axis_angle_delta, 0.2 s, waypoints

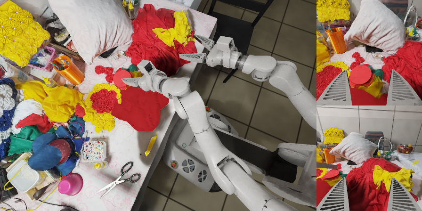R 426 -237 167, 95 -1 -32, -1 -100 0, 119. L 586 1 122, 81 -13 -58, -16 -99 -1, 118. Base. Camera 266 264 866, 16 -24 -96, -83 -55 0

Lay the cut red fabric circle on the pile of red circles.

done
